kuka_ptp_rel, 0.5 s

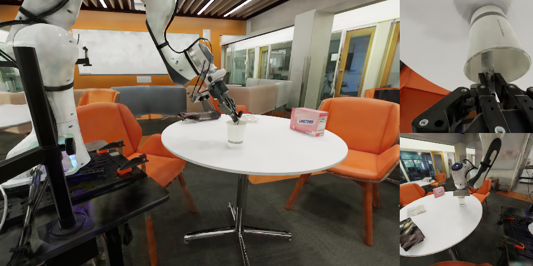R joints 13 25 -27 -123 -55 156 108, 598 -193 129, 21 -54 -81, 93 36 0, 17. Camera -75 -717 332, 64 71 -30, 74 -67 0

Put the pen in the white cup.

PTP_REL {A1 0.44, A2 2.09, A3 -0.67, A4 0.36, A5 -1.29, A6 1.62, A7 2.08}
GRIP(0.0)
